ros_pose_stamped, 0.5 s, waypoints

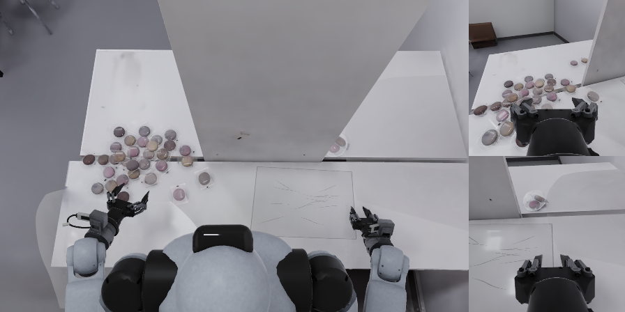R 237 -456 61, 67 -3 -74, -5 -100 0, 42. L 297 314 169, 78 -25 -57, -30 -95 1, 90. Camera 7 -20 1326, 33 0 -95, -1 -100 -1
right_pose: {position: {x: 0.2372, y: -0.4560, z: 0.0612}, orientation: {x: 0.933, y: -0.026, z: 0.360, w: 0.007}}
right_gripper: {position: 0.0419}
left_pose: {position: {x: 0.2971, y: 0.3143, z: 0.1688}, orientation: {x: 0.877, y: -0.134, z: 0.455, w: 0.074}}
left_gripper: {position: 0.0898}

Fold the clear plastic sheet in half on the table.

right_pose: {position: {x: 0.2538, y: -0.4578, z: 0.0155}, orientation: {x: 0.934, y: -0.030, z: 0.357, w: 0.011}}
right_gripper: {position: 0.0408}
